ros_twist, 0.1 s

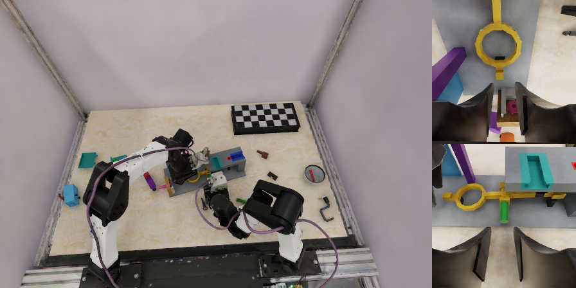R 301 -53 48, 94 24 -26, 25 -97 0, 38. L 342 73 54, 4 -25 -97, -97 -23 2, 37. Camera -131 -43 983, 56 -3 -83, -6 -100 0

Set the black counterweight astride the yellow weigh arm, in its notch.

right_twist: {linear: {x: 0.000, y: 0.000, z: 0.000}, angular: {x: 0.00, y: 0.00, z: 0.00}}
right_gripper: {position: 0.038}
left_twist: {linear: {x: 0.003, y: 0.002, z: 0.016}, angular: {x: 0.00, y: 0.00, z: 0.00}}
left_gripper: {position: 0.037}
